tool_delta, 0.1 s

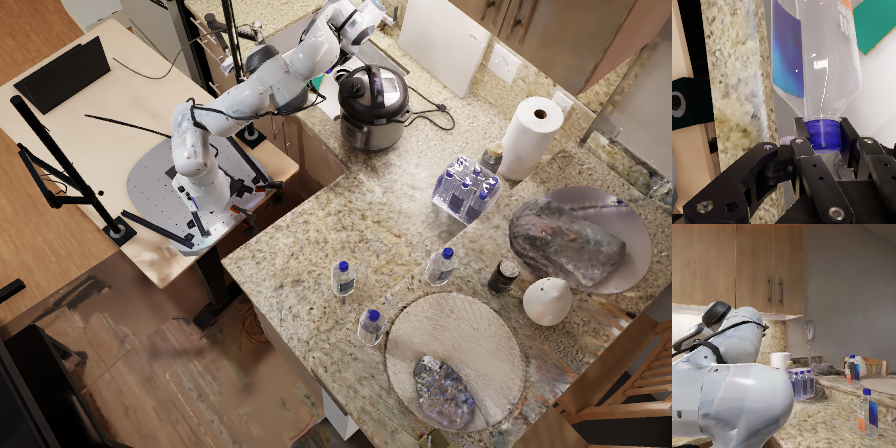R -29 1550 1476, -52 86 -4, 74 47 49, 28. Camera 1784, 0 89 46, 100 0 0

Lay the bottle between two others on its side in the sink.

R532580534482504485472
